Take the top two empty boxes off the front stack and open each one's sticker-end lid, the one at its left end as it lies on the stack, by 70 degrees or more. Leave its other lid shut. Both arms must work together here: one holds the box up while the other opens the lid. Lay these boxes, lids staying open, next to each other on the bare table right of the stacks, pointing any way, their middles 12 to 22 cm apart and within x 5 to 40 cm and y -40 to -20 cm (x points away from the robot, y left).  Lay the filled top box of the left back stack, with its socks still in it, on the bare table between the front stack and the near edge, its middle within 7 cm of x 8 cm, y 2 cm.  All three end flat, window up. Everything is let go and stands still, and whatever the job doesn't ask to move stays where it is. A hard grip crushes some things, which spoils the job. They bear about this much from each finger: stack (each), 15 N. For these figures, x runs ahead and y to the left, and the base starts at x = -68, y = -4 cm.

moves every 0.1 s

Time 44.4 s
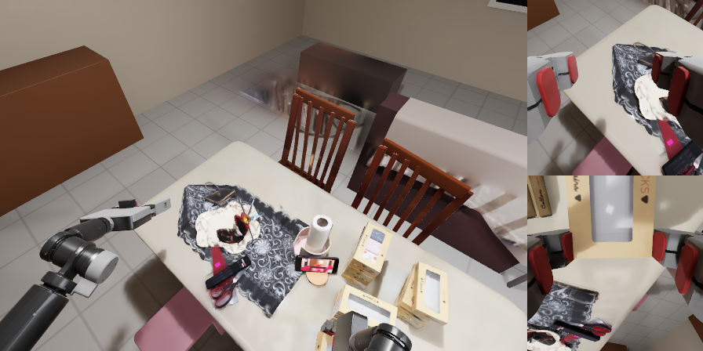C548 R550741279487599506466501406089e596626224 L399689383500569573600497504104e397623247 E500548

R500502500500500500507
R500502500500500500507
R500502500500500500507
R500502500500500500506
R501502500500500500506
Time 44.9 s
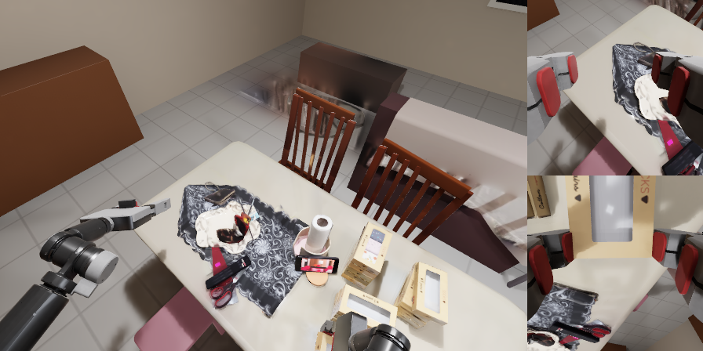C548 R550742279487599506466501406089e596626224 L399689383500569573600497504104e397623247 E500548

R501502501500500500507
R500502500500500500507
R500502500500500500506
R500502500500500500505
R500502501500500500505
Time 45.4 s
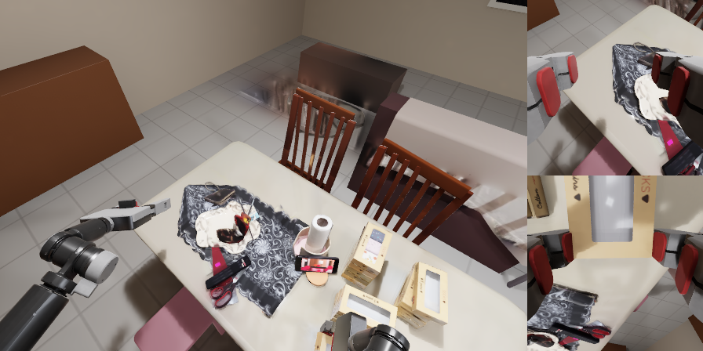C548 R550744280487599506466501406089e596626225 L399689383500569573600497504104e397623247 E500548

R500502501500500500507
R501502500500500500508
R501502500500500500506
R500502500500500500505
R500502500500500500506
